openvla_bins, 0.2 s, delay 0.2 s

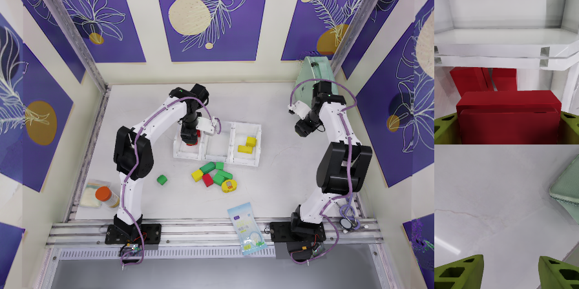R 360 -69 975, 5 23 97, 74 -67 12, 40. L -100 -48 993, 2 40 92, -12 91 -39, 63. Camera 946, -1 -50 -86

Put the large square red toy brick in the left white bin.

128 128 128 128 128 128 111 126 138 144 125 126 128 136
